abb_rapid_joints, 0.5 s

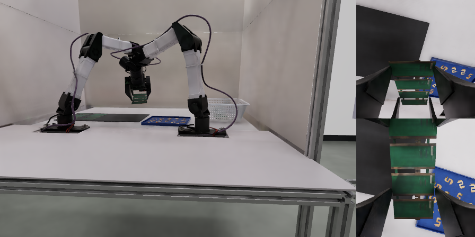R joints 66 99 75 -33 41 40, 245 30 130, 76 13 -64, 22 -97 6, 79. L joints -36 117 113 -69 -13 -47, 361 57 146, 36 2 -93, 22 -97 7, 78. Camera -890 -273 226, 98 8 -18, 8 -100 0
T_ROB_R: MoveAbsJ [66.4,98.5,74.5,-33.0,40.7,40.2], vmax, fine, tool0;
T_ROB_R: g_MoveTo 78.6;
T_ROB_L: MoveAbsJ [-36.4,117.3,113.2,-69.0,-12.8,-47.5], vmax, fine, tool0;
T_ROB_L: g_MoveTo 78.4;

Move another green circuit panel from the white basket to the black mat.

T_ROB_R: g_MoveTo 75.1;
T_ROB_L: MoveAbsJ [-36.4,117.4,113.3,-69.1,-12.8,-47.4], vmax, fine, tool0;
T_ROB_L: g_MoveTo 37.4;
